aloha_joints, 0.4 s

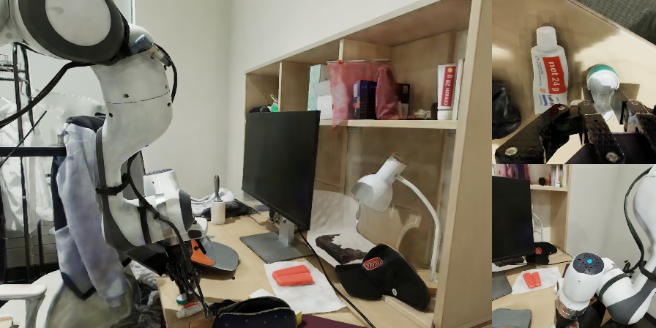R joints -5 35 19 -128 -66 168 59, 510 197 18, 21 3 -98, -27 96 -3, 25. Camera 234 -495 472, 54 83 -14, 84 -55 2
[-0.079, 0.618, 0.326, -2.229, -1.146, 2.932, 1.023, 0.28]

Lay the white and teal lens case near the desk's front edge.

[-0.074, 0.618, 0.313, -2.248, -1.176, 2.973, 1.070, 0.17]
